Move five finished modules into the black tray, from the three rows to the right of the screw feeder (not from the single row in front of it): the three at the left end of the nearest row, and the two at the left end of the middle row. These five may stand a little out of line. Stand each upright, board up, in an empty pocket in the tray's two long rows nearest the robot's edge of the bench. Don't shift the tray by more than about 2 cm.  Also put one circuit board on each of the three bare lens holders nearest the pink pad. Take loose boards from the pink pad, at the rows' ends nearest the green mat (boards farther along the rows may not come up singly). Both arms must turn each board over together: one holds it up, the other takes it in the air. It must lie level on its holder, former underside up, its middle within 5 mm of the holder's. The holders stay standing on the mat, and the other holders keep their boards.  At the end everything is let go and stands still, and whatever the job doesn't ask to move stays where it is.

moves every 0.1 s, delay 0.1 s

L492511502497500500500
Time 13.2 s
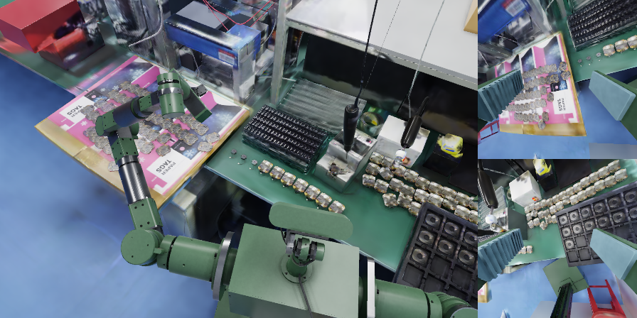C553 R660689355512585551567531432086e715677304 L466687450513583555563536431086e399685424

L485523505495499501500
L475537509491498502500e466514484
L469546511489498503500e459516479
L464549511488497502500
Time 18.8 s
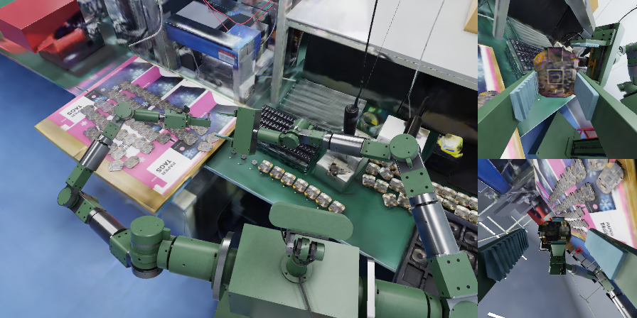C553 R479720459419529551487576436073e608670387 L471723464596525509523439424044e362733390

hold
hold
R493503505500501500500
R485506510499503501500
R481507510499503501495
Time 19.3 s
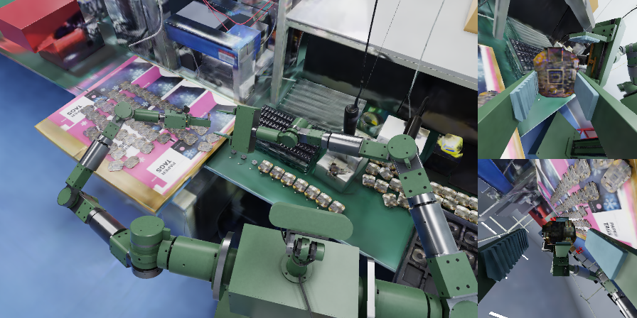C553 R477720461419528552485576437073e606671387 L471723464596525509523439424044e362733390

R481507509500502500495
R484506508
R487506507
R493503504499500500471
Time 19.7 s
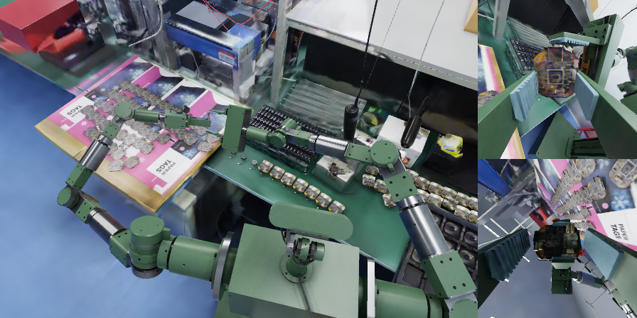C553 R470722465421528554483575437068e597676386 L471723464596525509523439424044e362733390

R498501501499500501471
R500500499500500500485
R500500500500500500486
R500500500500500500486
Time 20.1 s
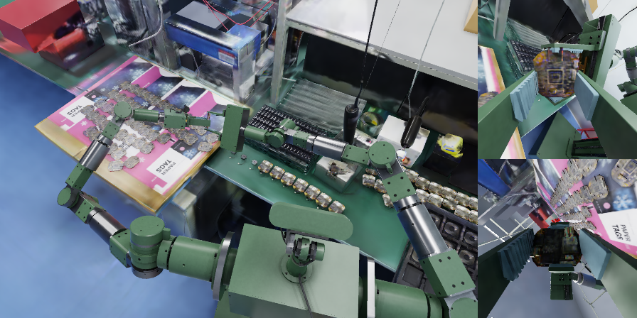C553 R469723466421528554483575436055e597679387 L471722464596525509523439424044e362733389

L500500501500500500517
L500500501500500500517
L500500500500500500508
hold
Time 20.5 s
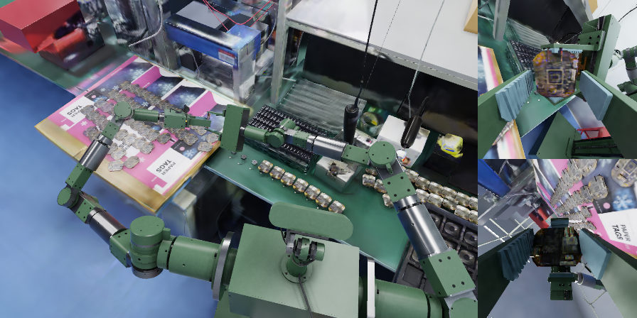C553 R469723466421528554483575436055e597679387 L471722464596525509523439424060e362732389

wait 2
L487497499
L473494497500500501500
R504503500506497495490 L456503495498499511500
R509506499511495491490 L445514492497498520500
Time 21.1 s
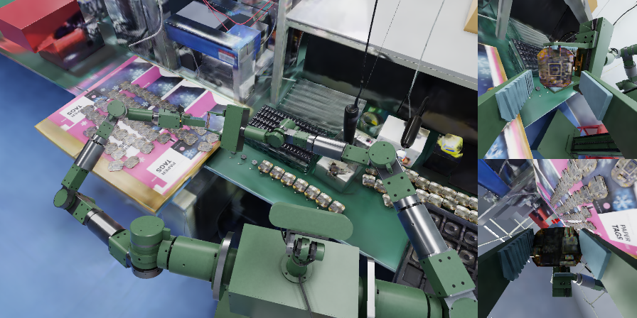C553 R469723466421528554484576437055e598679387 L464722462595529508525440424060e360730387

R516511499517493486490 L441520492498498525508
R521514499522491481490 L442525491497498528508
R524515499524490479490 L442526491496498530507
R523515498525489479490 L442525491497498530500
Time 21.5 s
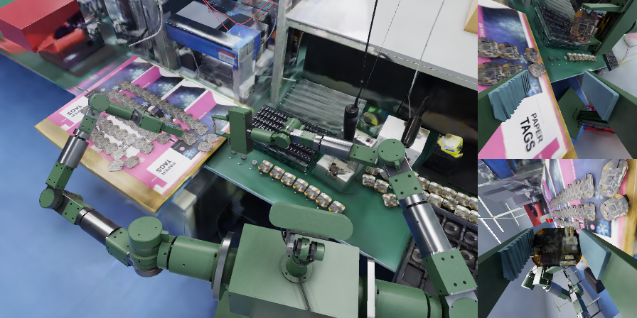C553 R476728465421532553511591461055e603680389 L439732459578562508548450428069e355722383

R523516499525489478490 L443525491497499529506
R523516499525490478490 L443526490496499529500
R523518499525489477490 L442526490496498530505
R521517500525489476490e511496500 L443525490497498530500
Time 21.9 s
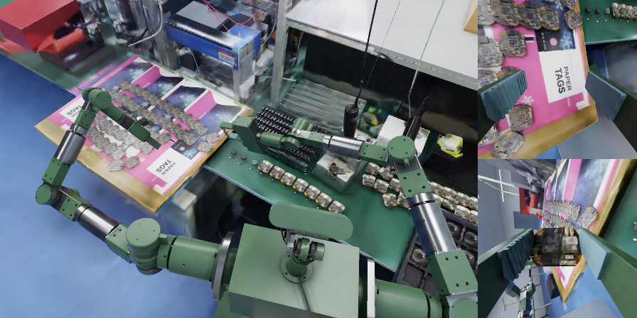C553 R486735465424538553545589501055e609677389 L414744454543590505567472431077e354717384

R521520501522490477490 L447523491497498527505
R520520501523489476490 L451522492497498525500
R520522501522489475490 L468518494498499516500
R519522501522489474490e499494498 L483513496498500508500
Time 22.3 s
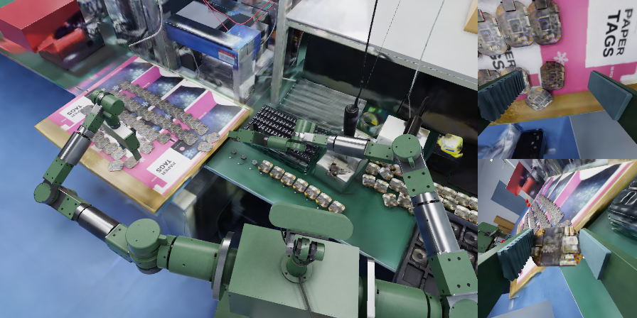C553 R495743465430545556569562537055e611674388 L393753451506600501576496435082e354715383

R518523501522489474490e501501501 L492512498499500504500
R518523502522489475490 L497512500
R516520502519490478490 L499507500
R513517501516492481490
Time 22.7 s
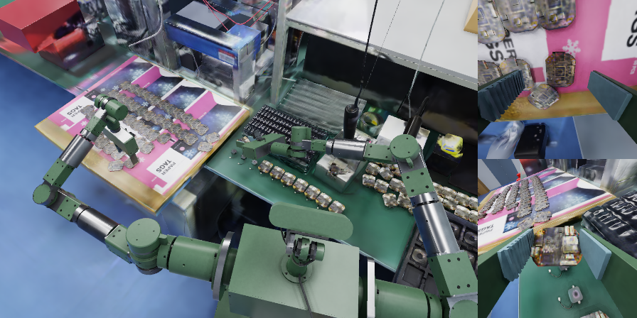C553 R502752466439551561576517562055e611673388 L390758450501600500576499435082e354716382

R512515498509496490490e513516506
R510515494502499498490e524524510
R509513496
R506509497
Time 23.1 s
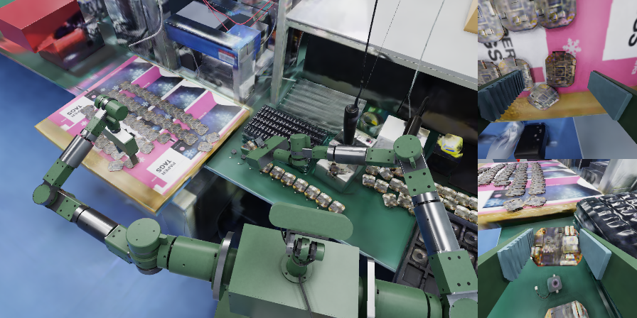C553 R507759465443552563574500567055e614677389 L390758450501600500576499435082e354716382

R503505498
R502503499
Re507507502
Re506507502
